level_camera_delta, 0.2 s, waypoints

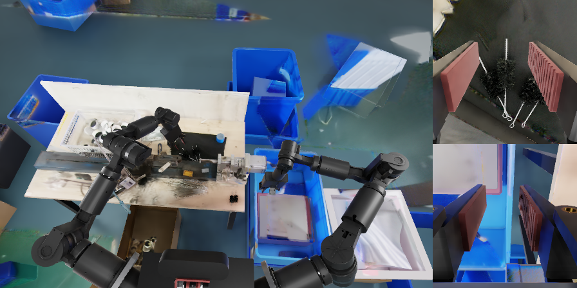R 273 1186 468, 0 99 11, -100 0 6, 32. L -196 1260 779, 14 98 12, 73 -19 66, 47. Camera 1320, 1 85 53, 100 -2 0

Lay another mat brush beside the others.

R500500500500500500500 L500499501500500500502
